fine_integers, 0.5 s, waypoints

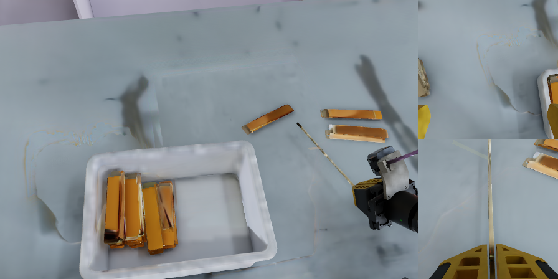R 251 -305 48, 71 39 -59, 47 -88 -2, 3. L 271 350 305, 47 -1 -88, -1 -100 0, 93. Camera -115 -2 703, 60 -2 -80, -2 -100 1
25067,-30541,4839,-25310,-6198,-12867,274,27058,34950,30454,30424,-201,7524,9300

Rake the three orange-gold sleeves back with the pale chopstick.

24366,-29995,1542,-25218,-6608,-12839,0,27042,34942,30455,30421,-204,7520,9300
